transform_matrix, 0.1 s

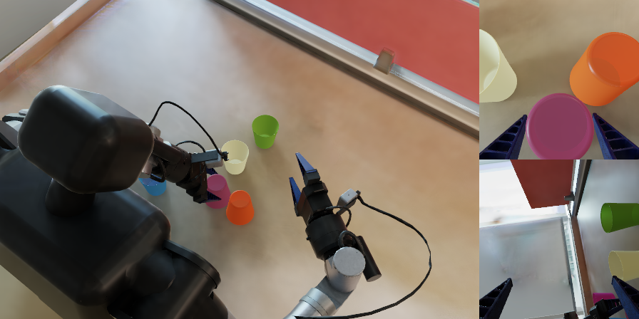R 453 -192 220, 65 76 -7, -11 0 -99, 103. L 366 -10 61, 41 -49 -77, -76 -65 0, 71. Camera -126 -432 1300, 42 29 -86, 57 -82 0
right matrix: 0.752 -0.109 0.650 0.453 -0.653 0.005 0.757 -0.192 -0.086 -0.994 -0.068 0.220; gripper: 0.103
left matrix: 0.495 -0.764 0.414 0.366 -0.589 -0.645 -0.487 -0.010 0.639 -0.002 -0.769 0.061; gripper: 0.071

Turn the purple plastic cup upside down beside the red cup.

right matrix: 0.762 -0.104 0.639 0.456 -0.644 -0.031 0.764 -0.186 -0.060 -0.994 -0.090 0.217
left matrix: 0.494 -0.764 0.415 0.364 -0.588 -0.645 -0.488 -0.008 0.640 -0.003 -0.768 0.068; gripper: 0.090
